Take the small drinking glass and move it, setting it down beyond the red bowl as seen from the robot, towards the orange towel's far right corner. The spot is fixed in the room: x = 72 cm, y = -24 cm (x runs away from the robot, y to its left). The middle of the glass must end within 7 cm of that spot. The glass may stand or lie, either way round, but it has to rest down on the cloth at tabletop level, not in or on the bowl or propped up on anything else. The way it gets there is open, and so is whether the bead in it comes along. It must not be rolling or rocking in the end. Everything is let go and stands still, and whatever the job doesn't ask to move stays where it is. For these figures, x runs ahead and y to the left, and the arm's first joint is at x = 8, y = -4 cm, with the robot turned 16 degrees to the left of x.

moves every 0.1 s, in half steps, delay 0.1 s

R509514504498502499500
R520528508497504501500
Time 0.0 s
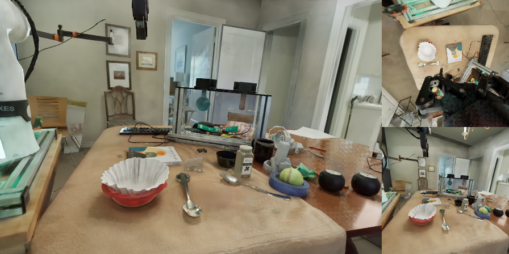C512 R467476385501597526481475595088e349396353

R538554517494506500500
R552574525491508501500
R567598533490512503500
R577612539488514504500
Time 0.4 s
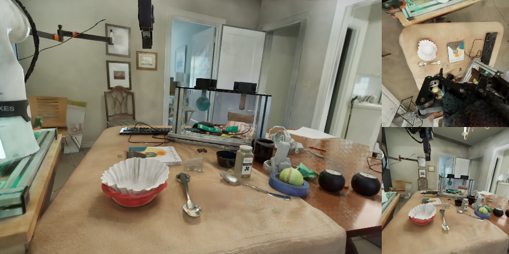C512 R472483386502597523482477596088e354393355

R584620542488516504500
R590624544488516504500
R593624543488516504500
R595622542488516504500
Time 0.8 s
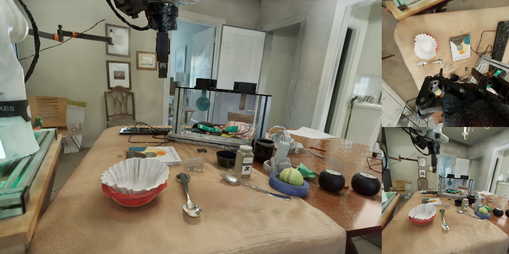C512 R484502392502599516489484598088e375388363

R600620542488516504500
R600620542488516504500
R600624542488516504500
R598626541488516504500
